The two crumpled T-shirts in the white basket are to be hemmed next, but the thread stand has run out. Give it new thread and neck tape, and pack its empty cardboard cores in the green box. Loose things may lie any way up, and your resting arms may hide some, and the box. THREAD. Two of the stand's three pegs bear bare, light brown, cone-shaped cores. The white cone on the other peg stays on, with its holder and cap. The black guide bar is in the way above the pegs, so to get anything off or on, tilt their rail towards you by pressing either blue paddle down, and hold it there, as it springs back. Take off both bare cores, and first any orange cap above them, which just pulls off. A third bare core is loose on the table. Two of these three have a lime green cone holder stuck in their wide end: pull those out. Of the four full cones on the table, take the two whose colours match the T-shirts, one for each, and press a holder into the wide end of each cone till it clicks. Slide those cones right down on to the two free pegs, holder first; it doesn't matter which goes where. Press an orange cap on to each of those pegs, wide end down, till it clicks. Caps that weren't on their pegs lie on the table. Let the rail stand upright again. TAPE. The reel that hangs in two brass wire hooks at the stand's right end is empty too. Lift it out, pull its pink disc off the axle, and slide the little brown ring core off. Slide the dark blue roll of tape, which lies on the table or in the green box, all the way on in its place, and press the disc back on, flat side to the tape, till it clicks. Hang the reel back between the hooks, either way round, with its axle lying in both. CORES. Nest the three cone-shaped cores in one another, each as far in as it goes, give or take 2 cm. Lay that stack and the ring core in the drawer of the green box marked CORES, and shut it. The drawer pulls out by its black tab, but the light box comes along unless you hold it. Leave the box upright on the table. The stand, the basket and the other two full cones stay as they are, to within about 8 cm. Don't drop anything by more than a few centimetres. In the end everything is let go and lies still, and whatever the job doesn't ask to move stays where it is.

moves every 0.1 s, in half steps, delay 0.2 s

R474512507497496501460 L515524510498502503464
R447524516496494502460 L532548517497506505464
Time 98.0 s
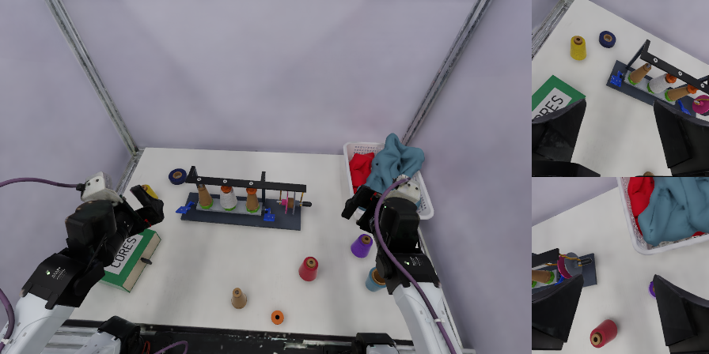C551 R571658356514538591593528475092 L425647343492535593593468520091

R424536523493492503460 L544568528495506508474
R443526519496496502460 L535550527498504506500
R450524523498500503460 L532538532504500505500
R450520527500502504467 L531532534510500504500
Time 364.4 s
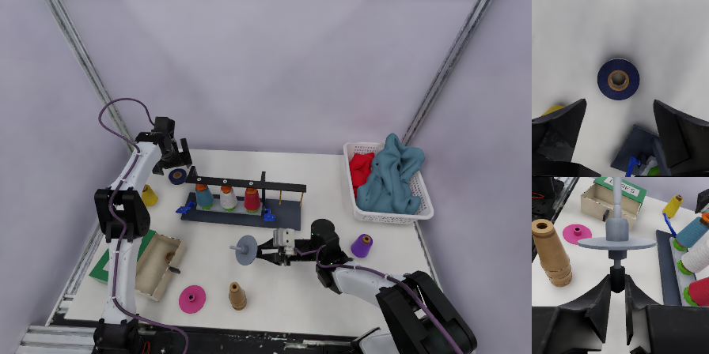C551 R494682329400509503501473596018 L415696420484584552595498532091

L487580518491498499500
L486572515493498500500
L485566512493500500500
L487568506491500499500
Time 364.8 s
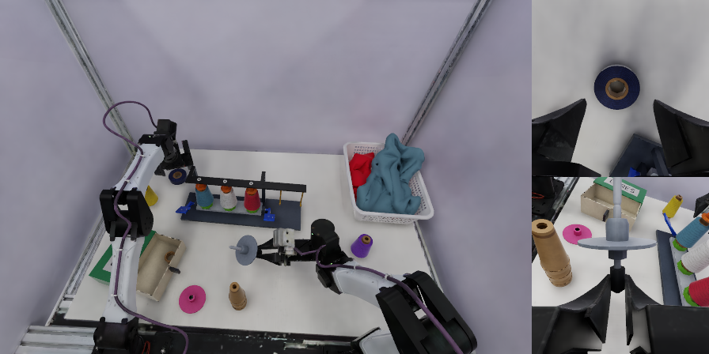C551 R494682329400509503501473596018 L414701423484584552595498532091

L486568508491500499500
L487570506491500499500
L488568500489500498500
L492564495488500500500
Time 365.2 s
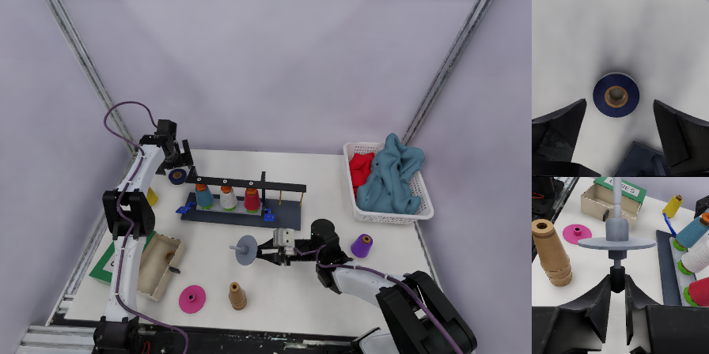C551 R494682329400509503501473596017 L414703425484583553595498532091

L492560495489500498500
L493558496489500498500
L493560496489500498500
L493558496489500498500
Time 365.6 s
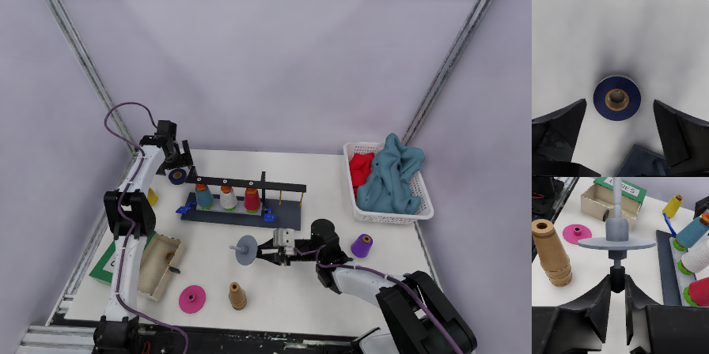C551 R494682329400509503501473596017 L413703425483584552595499532091

L494556491489500498500
L497538493491500499500
L499514497
hold
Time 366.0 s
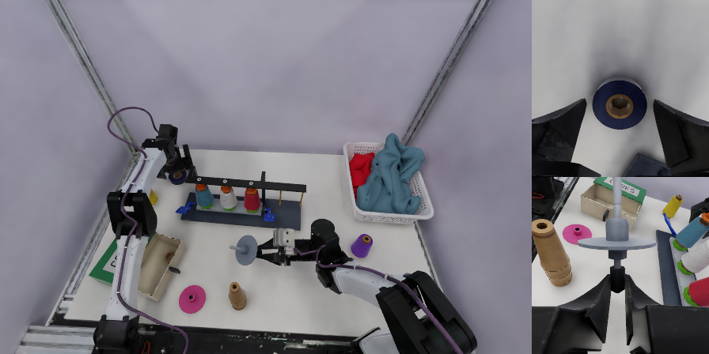C551 R494682329400509503501473596017 L412711424483586548594500533091

L503496499
L504492500
L503492502
L502494501
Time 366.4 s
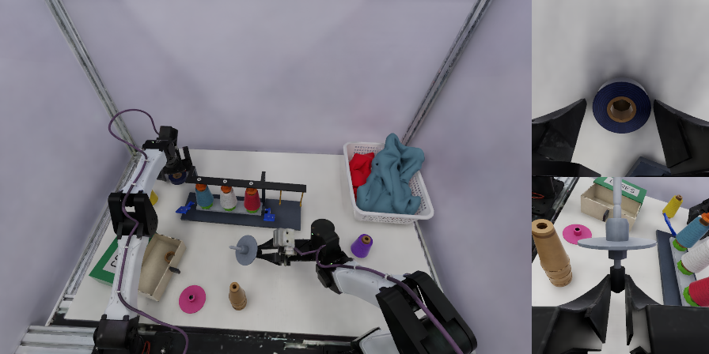C551 R494682329400509503501473596017 L412712424483586547594500533091

L503492502
hold
hold
R476486516502496504490 L502500501503500499460
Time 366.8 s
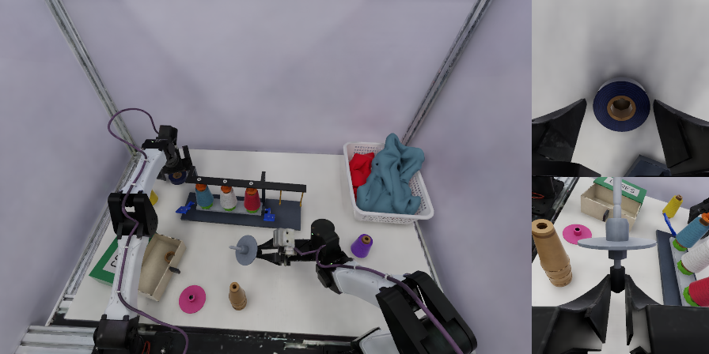C551 R494682329400509503501473596017 L412711424483586548594500533091

R455472531504490509490 L502500501503500499460
R436460545503486514490 L503500499501500498460
R427456544504482517490 L503488499503500499460
R425454536504480517490 L503490499501500498460
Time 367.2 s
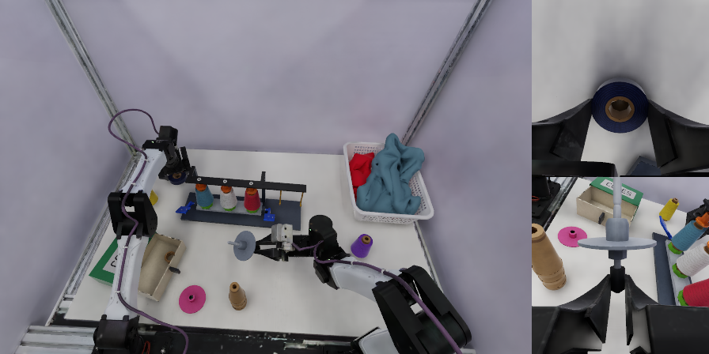C551 R491679335400506502500472596018 L412711424483586548595500533072

R428450532504480519490 L503490499500500500460
R427450534504480519490 L501466498
R428450535503480518490 L502444497
R428452535501480517490 L502430497503500499490
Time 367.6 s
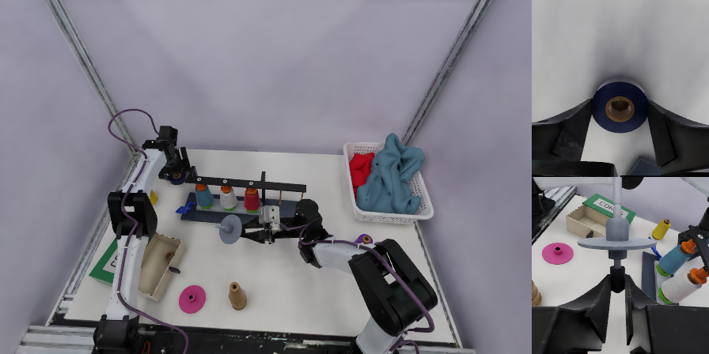C551 R480672343400498494495468595018 L412710424484586548595500533072

R428452532501480517490 L507432474498498499490
R429454531501480517490 L513430461498498496490
R429458531499480516490 L516412456500496496490
R450472516498486511490 L512408470508496495490
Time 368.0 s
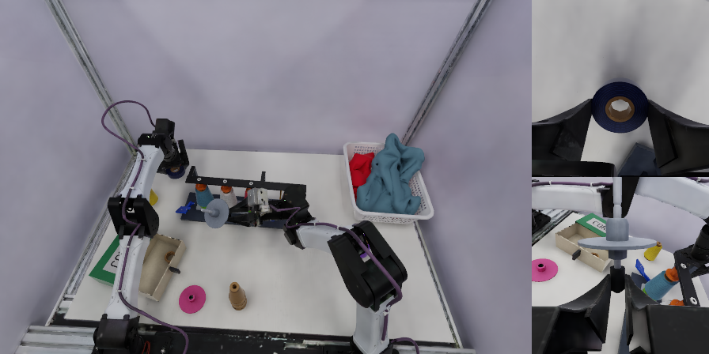C551 R469665350402489485489464593018 L412703423484586549595499533072

R470486502497492505490 L515382469516494493490
R486498489494496501490 L520372465521494492490
R490502489494496501490 L525370457522494491490
R489502491494498501490 L522380483529496492490
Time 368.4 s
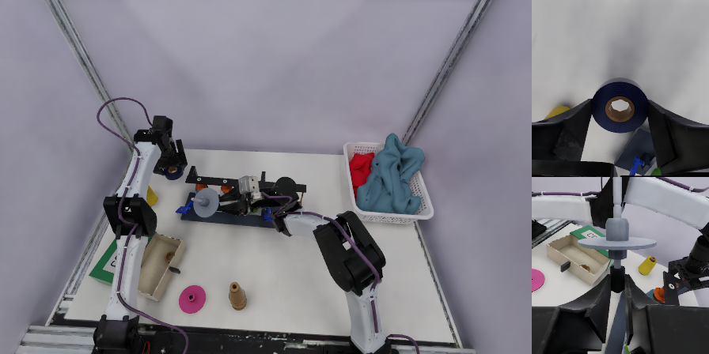C551 R464661354403485479486462592018 L413695414484589543594500534072

R489504491 L524374503536494492490
R490506494 L524398496527494491490
R492508497 L524412470518492490490
R496506502 L520422475514494492490
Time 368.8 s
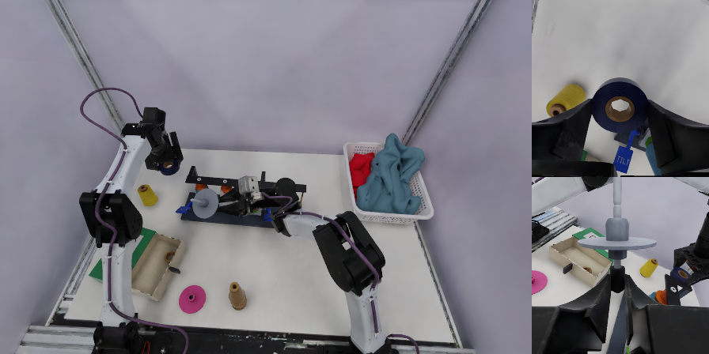C551 R463660352404485478485463592018 L415681412485584553594495535072

R500504507 L523408467517494492490
R500500507 L524398466520494491490
R501500506 L525396452516494489490
R501500506 L523412460514494492490
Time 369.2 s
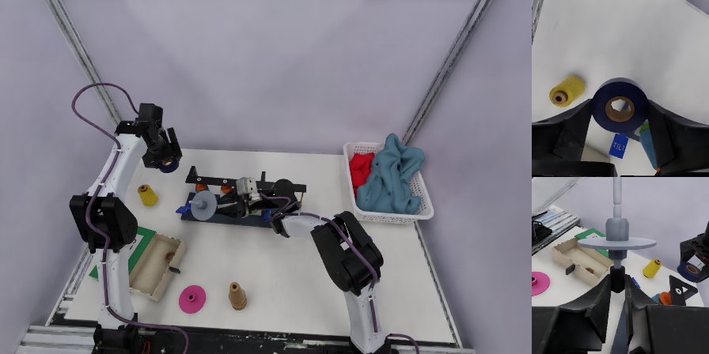C551 R463661352404485477484464592018 L417672408486582556593491536072

R502500504 L526414455513496491490
R501500503 L530424445510496492490
L533424436506496490490
L527434446506496490490
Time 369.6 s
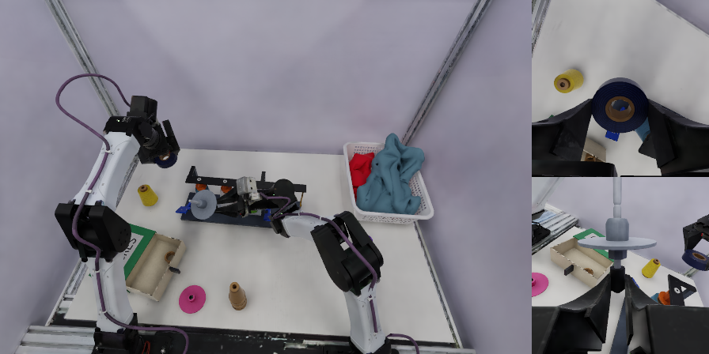C551 R463661352404484479485464592017 L420660402488579561592486536072

L529430443509496489490
L532432438509496489490
L539432427506498490490
L535440441508498491490
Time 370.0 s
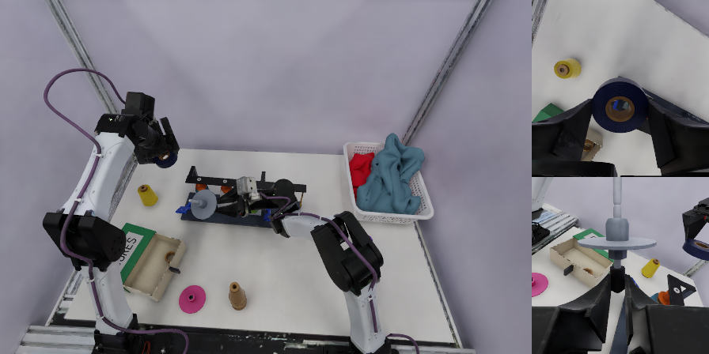C551 R463661352404484479485464592017 L423653395490578562592483536072

L534442439508498491490
L533448436506498490490
L539446427504498490490
L533454440504498490490
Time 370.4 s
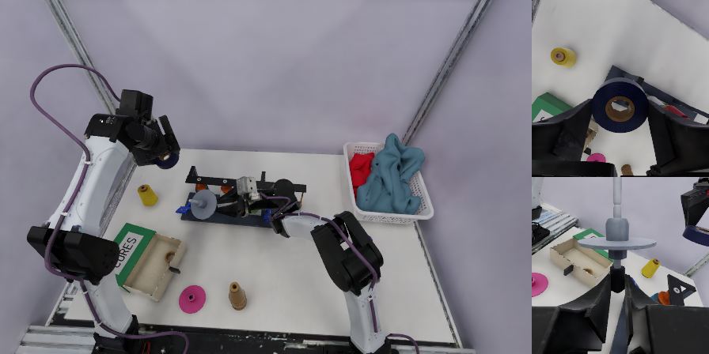C551 R463661352404484479485464592017 L429645387493576565592479534072

L532450438505498492490
L530448434505496492490
L535442425506496490490
L527450439505496492490
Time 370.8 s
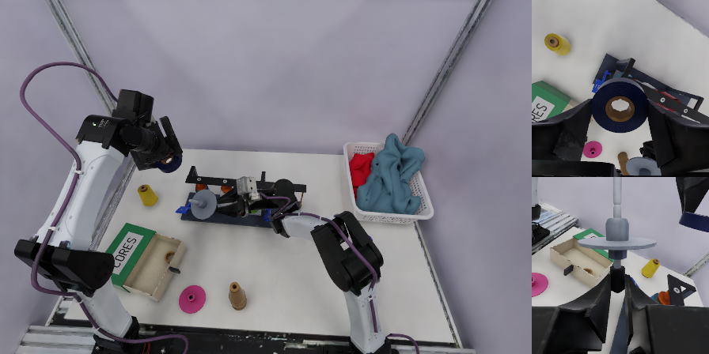C551 R463661352404484479485464592017 L434639379497575566591475532072

L523452434508494491490
L520454430510492492490
L527454420512492489490
L523464434510494492490
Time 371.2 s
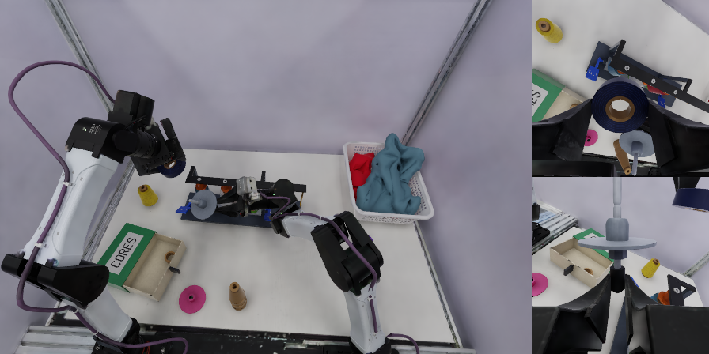C551 R463661352404484479485464592017 L441633368502574567591470530072

L518474433511492490490
L517486435511490490490
L524496425510490488490
L521486447513490487490
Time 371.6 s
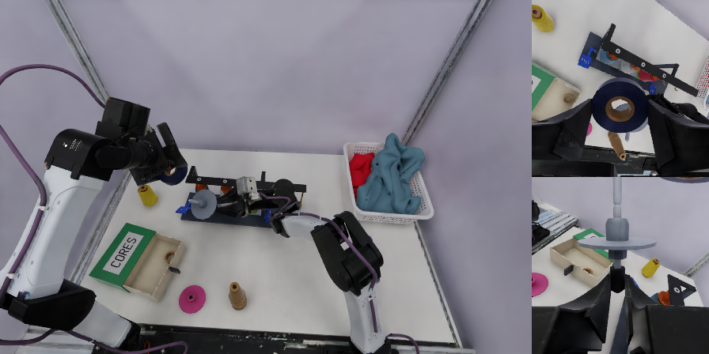C551 R463661352404484479485465592017 L444630357505572569590467528072

L517480454520488484490
L516486463520486484490
L519498462517488487490
L521492466517490487490
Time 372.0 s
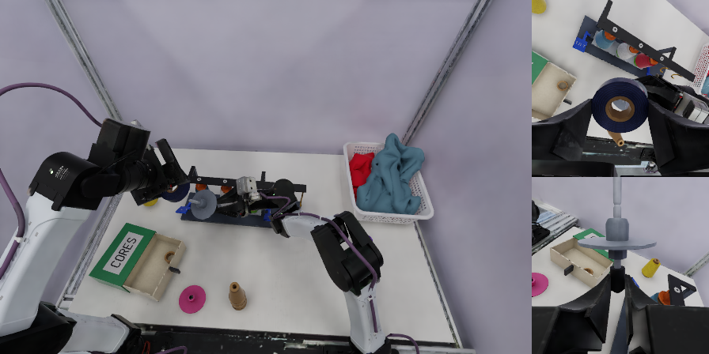C551 R463661352404484479485465592017 L448630346509569571588461526072

L513488480517488487490
L506488494514486490490
L505498508511486493490
L505504518510488495490
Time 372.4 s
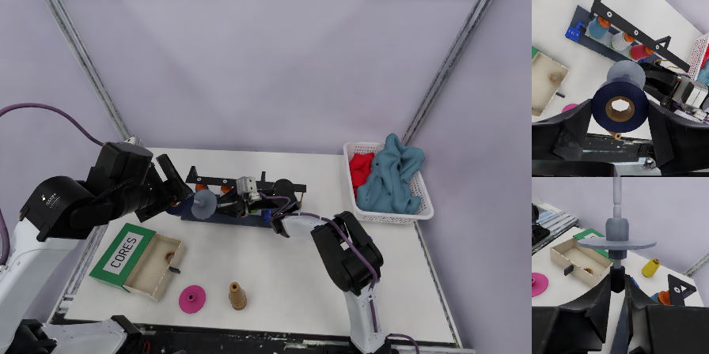C551 R463661352404484479485465592017 L452630339513566574587456524072

L506510520508490495490
L507508519508490495490
L507502519510492495490
L507504519510492495490
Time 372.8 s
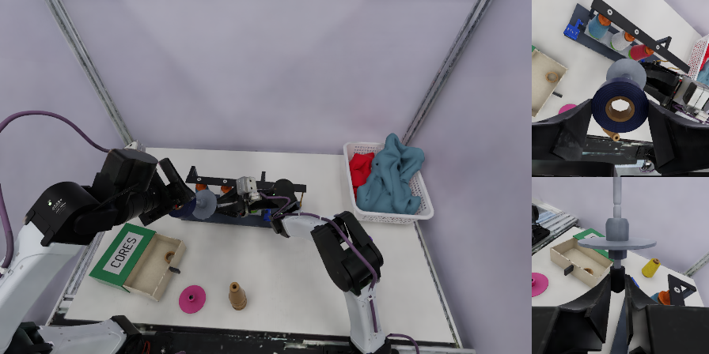C551 R463661352404484479485465592017 L453633339512566574586456525072

L507502516510492495490
L502494515510492495490
L501490513510492495490
L500488512509492496490
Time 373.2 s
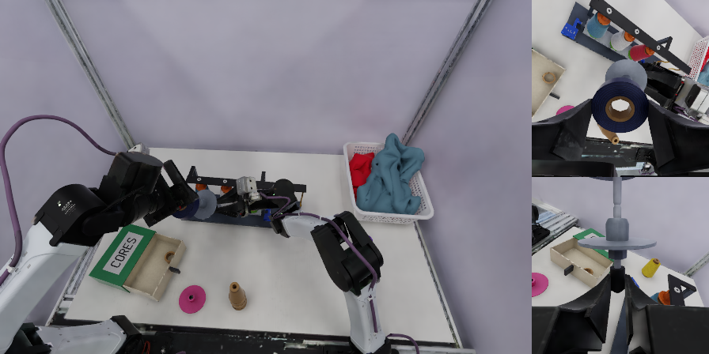C551 R463661352404484479485465592017 L454635340512565575586455525072

L498490511509492496490
L498490511507492497490
L496492510507494497490
L498494506504496498490
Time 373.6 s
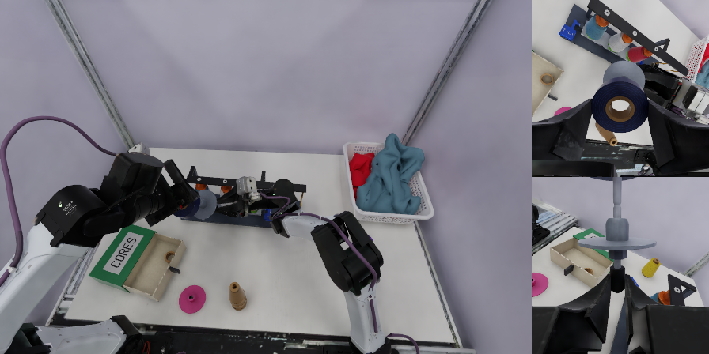C551 R463661352404484479485465592017 L454634341512564576585454526072

L500496504
hold
hold
hold
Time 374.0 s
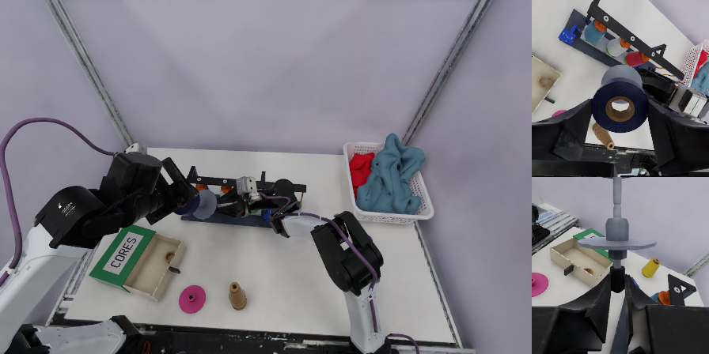C551 R463661352404484479485465592017 L454633342511562578584452526072

hold
L504510505
L510516511
L515524517
L517524518502500501490
L517522518
L515520517
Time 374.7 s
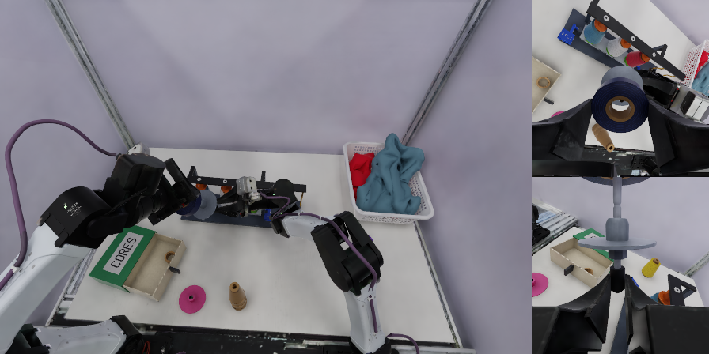C551 R463661352404484479485465592017 L455636343511562578584453526072

L514516516
L514518516
L513520513
L513520513
